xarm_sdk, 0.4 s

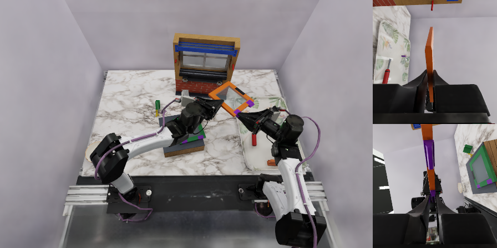R 250 -187 281, 74 67 -8, -15 4 -99, 9. L 316 -104 284, 81 -57 -11, 7 -10 99, 10. Camera -167 47 949, 50 -1 -87, -2 -100 0
right.set_servo_cartesian([249.8, -187.0, 281.1, -94.8, 7.5, -48.5])
right.set_gripper_position(91)
left.set_servo_cartesian([316.1, -104.3, 283.9, 96.5, -2.4, 54.8])
left.set_gripper_position(102)

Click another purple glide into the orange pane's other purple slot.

right.set_servo_cartesian([248.5, -189.5, 281.3, -94.8, 7.5, -49.0])
right.set_gripper_position(214)
left.set_servo_cartesian([312.3, -107.7, 285.7, 96.5, -2.6, 52.7])
left.set_gripper_position(0)
